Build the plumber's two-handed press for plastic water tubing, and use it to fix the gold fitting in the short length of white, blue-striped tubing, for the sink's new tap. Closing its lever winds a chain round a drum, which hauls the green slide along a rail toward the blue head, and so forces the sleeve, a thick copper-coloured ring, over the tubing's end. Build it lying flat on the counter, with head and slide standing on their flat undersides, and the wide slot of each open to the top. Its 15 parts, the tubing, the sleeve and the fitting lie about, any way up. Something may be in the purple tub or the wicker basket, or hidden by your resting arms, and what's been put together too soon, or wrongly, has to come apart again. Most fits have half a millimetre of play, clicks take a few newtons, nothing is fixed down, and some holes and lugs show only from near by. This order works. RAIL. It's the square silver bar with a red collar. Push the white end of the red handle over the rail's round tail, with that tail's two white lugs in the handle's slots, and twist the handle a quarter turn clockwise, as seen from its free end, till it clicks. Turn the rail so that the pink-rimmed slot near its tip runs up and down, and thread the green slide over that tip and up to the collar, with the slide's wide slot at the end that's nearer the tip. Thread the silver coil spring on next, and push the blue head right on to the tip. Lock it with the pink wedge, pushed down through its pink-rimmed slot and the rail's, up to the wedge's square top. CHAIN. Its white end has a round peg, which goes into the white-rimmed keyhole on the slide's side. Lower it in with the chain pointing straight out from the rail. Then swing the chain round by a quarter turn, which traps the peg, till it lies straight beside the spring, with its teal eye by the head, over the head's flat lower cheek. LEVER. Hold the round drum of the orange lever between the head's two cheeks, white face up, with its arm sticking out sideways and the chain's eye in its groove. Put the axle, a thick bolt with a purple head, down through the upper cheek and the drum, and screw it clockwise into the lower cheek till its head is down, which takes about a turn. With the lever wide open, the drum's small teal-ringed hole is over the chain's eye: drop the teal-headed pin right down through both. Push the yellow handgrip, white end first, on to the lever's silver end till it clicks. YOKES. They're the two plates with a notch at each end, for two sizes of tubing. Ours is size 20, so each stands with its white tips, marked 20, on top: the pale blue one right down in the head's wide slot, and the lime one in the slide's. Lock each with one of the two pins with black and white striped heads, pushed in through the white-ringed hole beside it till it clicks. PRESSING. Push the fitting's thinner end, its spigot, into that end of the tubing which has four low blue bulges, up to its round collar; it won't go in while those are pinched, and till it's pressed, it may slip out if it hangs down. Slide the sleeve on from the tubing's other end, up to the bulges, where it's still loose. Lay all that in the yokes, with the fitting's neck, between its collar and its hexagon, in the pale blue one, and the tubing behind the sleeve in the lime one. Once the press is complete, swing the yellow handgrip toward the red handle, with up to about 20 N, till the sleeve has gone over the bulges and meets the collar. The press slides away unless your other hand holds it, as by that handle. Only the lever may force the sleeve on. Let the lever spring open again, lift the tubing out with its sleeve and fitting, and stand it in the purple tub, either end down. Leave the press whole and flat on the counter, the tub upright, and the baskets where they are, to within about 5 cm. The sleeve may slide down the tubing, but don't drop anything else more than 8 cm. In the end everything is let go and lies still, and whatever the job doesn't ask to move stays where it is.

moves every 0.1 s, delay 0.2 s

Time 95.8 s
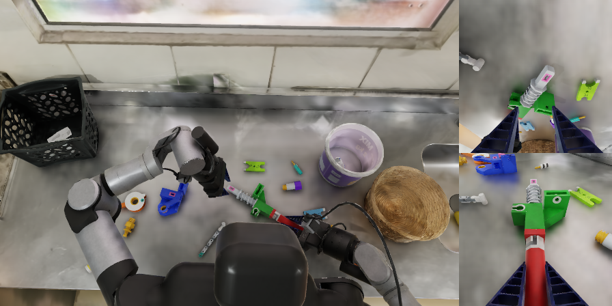C566 R549791318423543547553501585024e623733226 L501772339532595499497502600043e419714310

L468497501498470509500
L467502501497469509500
L467504502496468508500
L466509501495468508500
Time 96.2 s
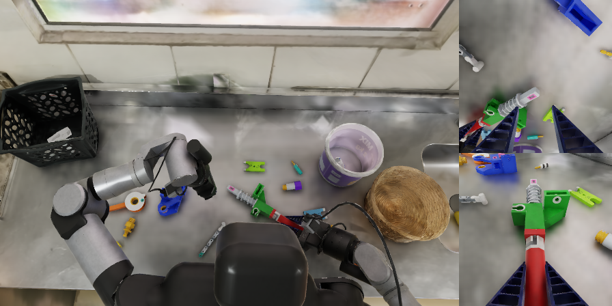C566 R549791318423543547553501585024e623733226 L490770340520598508459501591043e414711307

L466512502494468507500
L467517502493469506500
L467521502493469506500
L472521501494474505500
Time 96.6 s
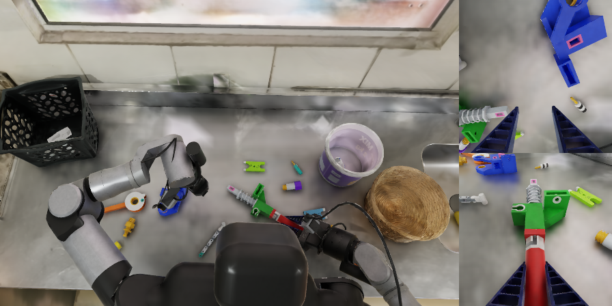C566 R549791318423543547553501585024e623733226 L475775341505600505418501557043e412710306

L476520501495479503500
L483515501496485502500
L488512501497490501500
L494506501499495501500e499497500
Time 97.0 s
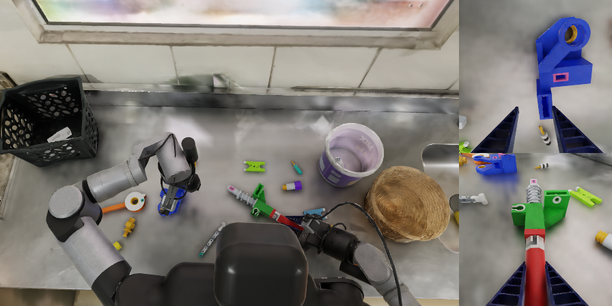C566 R549791318423543547553501585024e623733226 L466783342499600498404500529043e411711305

L497503500e499495500
L498499501
hold
hold
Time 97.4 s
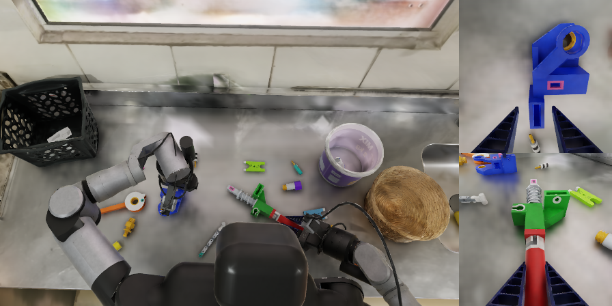C566 R549791318423543547553501585024e623733226 L465784342499600497403500525043e411711304

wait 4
L500504500
L500508500
L499516499
L500522498
L500523498
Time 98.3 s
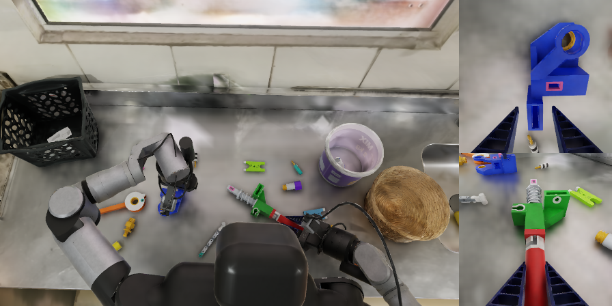C566 R549791318423543547553501585024e623733226 L464786342499600498403499525043e411712304

L500520499
L500513499
L500508499
L501504500
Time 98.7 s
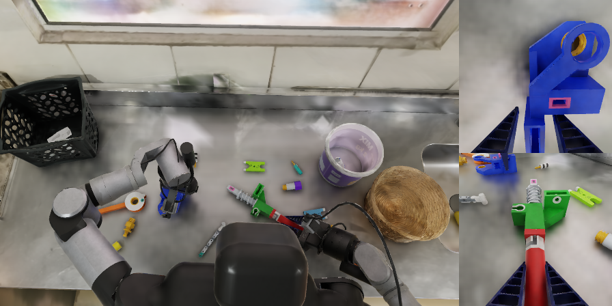C566 R549791318423543547553501585024e623733226 L464794342499600497403499525043e411715304

L501503499
hold
hold
hold
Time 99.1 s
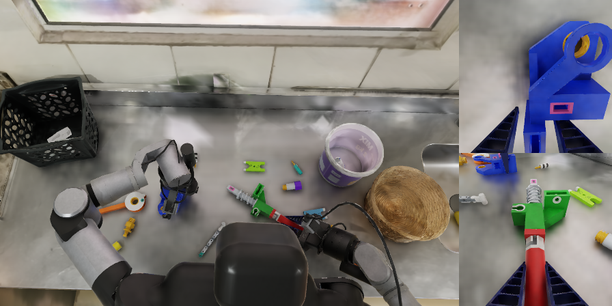C566 R549791318423543547553501585024e623733226 L464795342499600497403499525043e411716304

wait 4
L500500500500500500460
L500500500500500500460
L500500500500500500470
L500500500500500500481
L500500500500500500481
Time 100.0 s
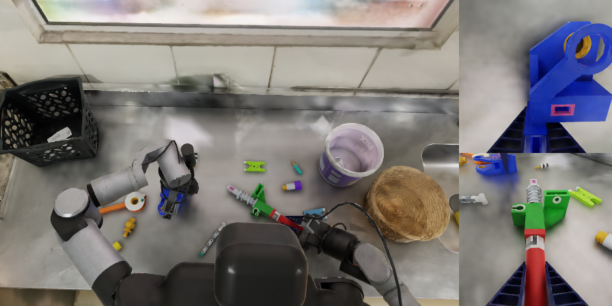C566 R549791318423543547553501585024e623733226 L464795342499600497403499525020e412716304

L500500500500500500481
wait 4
L500496500
L500493500
L502486501500501500490
L505481504
L516480508501504500490
L525481510500506500490
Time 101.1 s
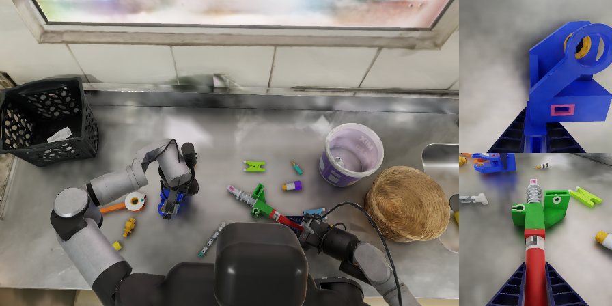C566 R549791318423543547553501585024e623733226 L465792341498600496403499526020e414715306

L539487514500508499490
L547494517501509500490
L553505518501511500490
L554512519500511500490
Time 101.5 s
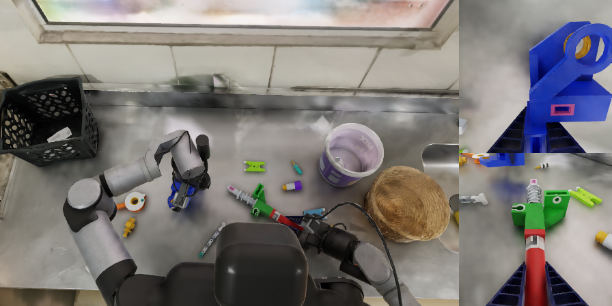C566 R549791318423543547553501585024e623733226 L480787345498600496407500537020e425715312

L545515516500509500490
L537514514500507500490
L523510510500504501490
L516507507501502500490
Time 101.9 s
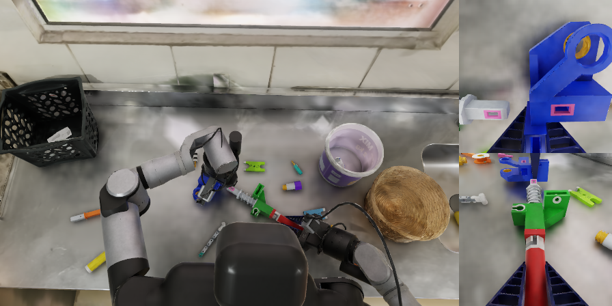C566 R549791318423543547553501585024e623733226 L499794351498600496414500550020e442718317

L507502505
L502500502
hold
hold
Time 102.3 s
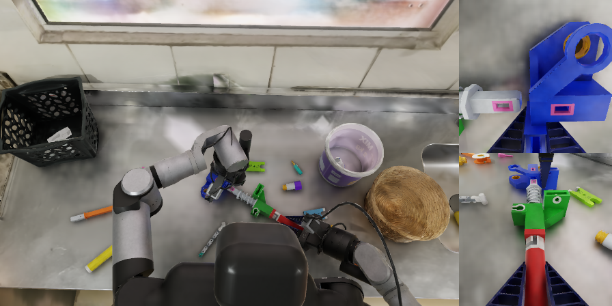C566 R549791318423543547553501585024e623733226 L503795352498600497414500552020e449719318

L502500500
L504500500
L507500498500501500490
L508500497
L507500496
L506500497
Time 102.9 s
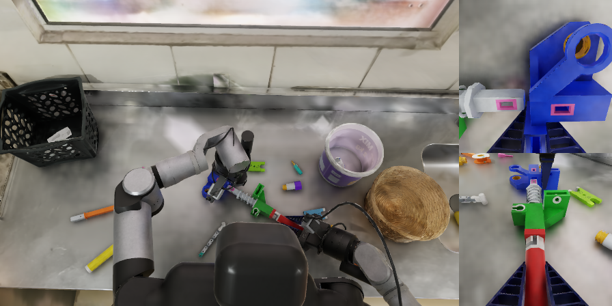C566 R549791318423543547553501585024e623733226 L505795352498600497415500553020e450719318

L505500497
L504500497
L503500498
L502500498
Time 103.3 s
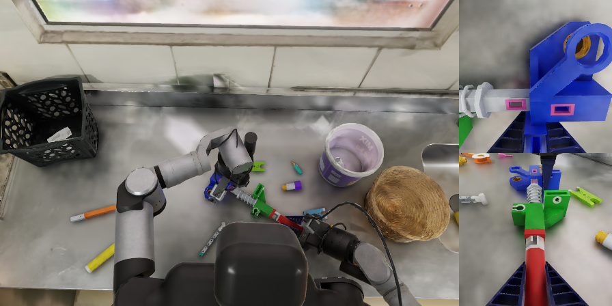C566 R549791317423543547553501585024e623733226 L507795351497600497415499552020e451719318

L502500498
L502500498
L502500498
L502500498
L501500499
hold
L505500496
L509500494
L514500492
L517500490
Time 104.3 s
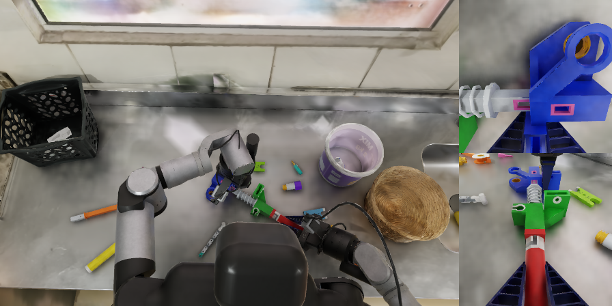C566 R549791318423543547553501585024e623733226 L509795349498600497415500553020e453719318

L515500491
L510499495
L505499498
L503500499
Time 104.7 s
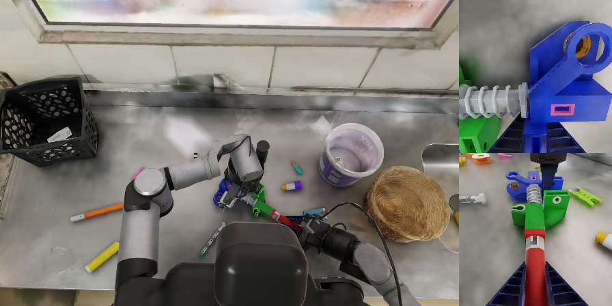C566 R549791318423543547553501585024e623733226 L515795345498600497415500553020e456720318

L503500499
L503500499
L503499499
L503499499
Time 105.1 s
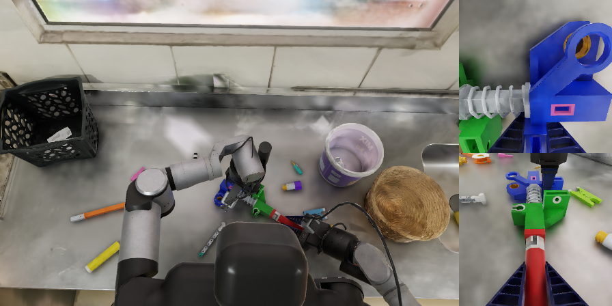C566 R549791317423543547553501585024e623733226 L515795345497600497415499552020e457720318

L503500499
L503500499
L503500499
L503499499
L503499499
L503500499
L503500499
L503500499
L503499499
L502500500500500500514
L501500500500500500514
L501500500500500500511
L498499502
L498496502
L498492502
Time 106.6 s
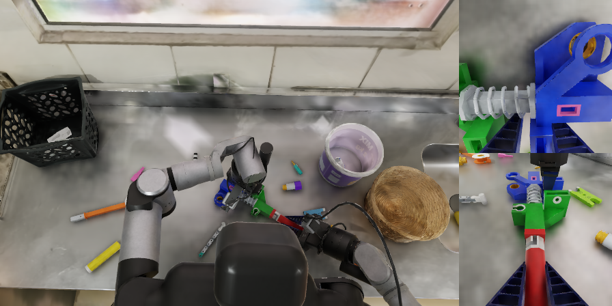C566 R549791317423543547553501585024e623733226 L516796345497600497415499553031e458720318

L498485503
L499480503
L494473504
L489469504
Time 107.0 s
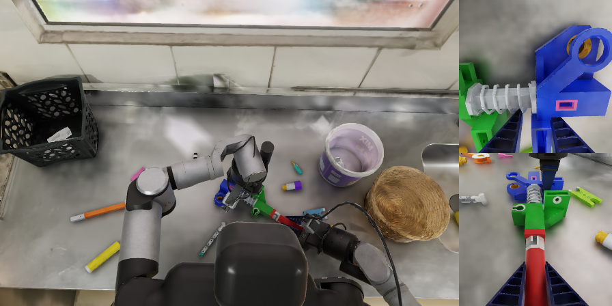C566 R549791317423543547553501585024e623733226 L516791344497600496415499553032e456717318

L478468506502499499500e476477502
L470470506e467476500
L455476508503499499500
L448480506504500499500
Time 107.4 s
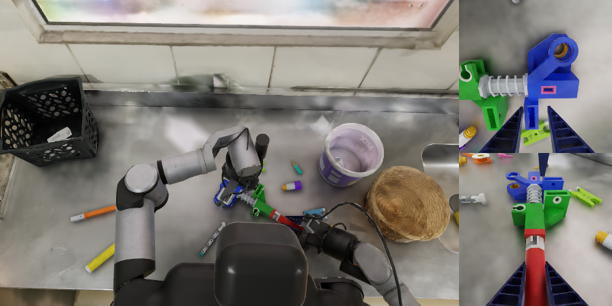C566 R549791317423543547553501585024e623733226 L511781344498600496415500552032e450712319

L438487506504499499500
L435491504503500499500
L432496505503499498500
L433499505504499498500
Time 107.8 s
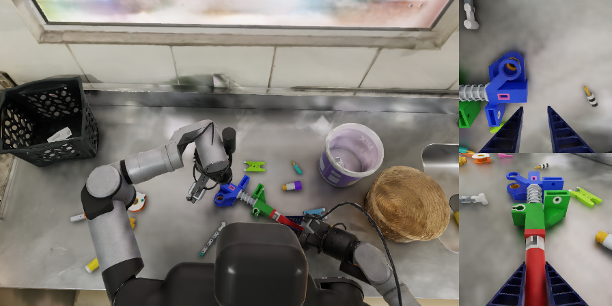C566 R549791317423543547553501585024e623733226 L486773347500600501415500553032e427706313

L432503505504499499500
L432505504503499499500
L432509504503499499500
L432511505503498499500
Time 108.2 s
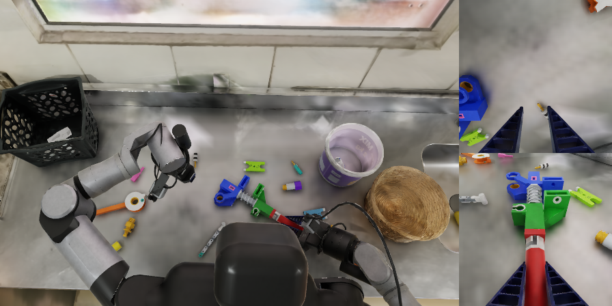C566 R549791317423543547553501585024e623733226 L459774350503600505415500553032e407704301

L435514504503498499500
L437516504503498499500
L448515503
L456513503502498500500
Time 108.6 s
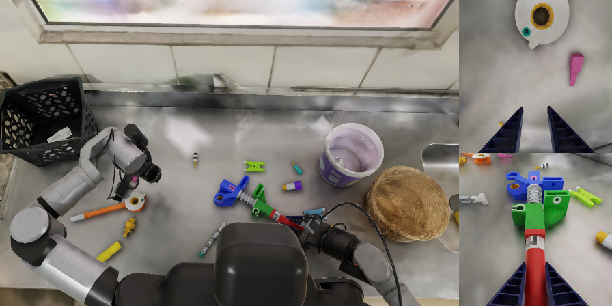C566 R549791317423543547553501585024e623733226 L435780352506599509415500553032e396701288

L470509502
L476507501
L488503501
L492500501
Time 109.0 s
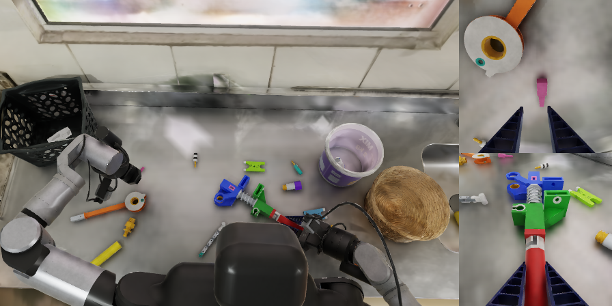C566 R549791317423543547553501585024e623733226 L423785353507599511415500553032e393701283

L495499501
L495499501
L495499501
L495499501
L496499500
L497499500
